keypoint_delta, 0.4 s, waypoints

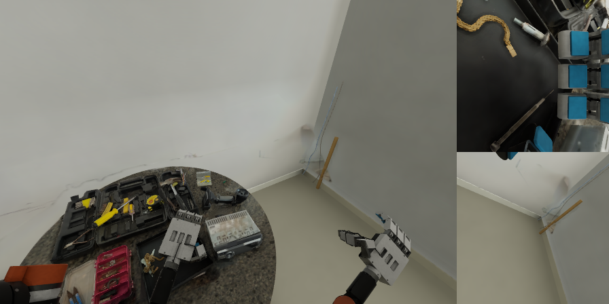R 508 674 437, -11 71 70, -99 -3 -12, 142, tips -101 -34 150, -164 -200 127, -134 -219 125, -105 -237 123. L -131 685 418, -17 93 32, -32 -36 88, 17, tips -99 71 132, -89 99 124, -63 114 123, -35 126 115. Base. Camera 719, 0 55 83, 100 0 0

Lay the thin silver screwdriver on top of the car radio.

R500500500t500500500i500500500m500500500r500500500 L500505499498498505501502497t500501500i500499499m500499499r500499499 B500500500
